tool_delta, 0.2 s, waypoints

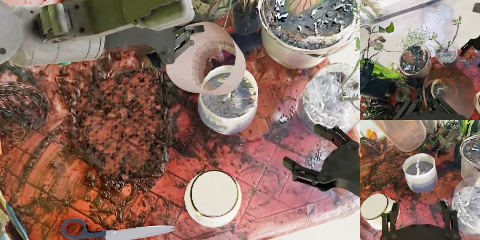R 170 718 183, -70 39 60, 69 17 70, 72. L 2 510 281, 77 54 34, 19 31 -93, 5. Camera 856, -3 95 30, 100 3 0

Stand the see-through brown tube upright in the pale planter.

R500500500 L504499507498499496495
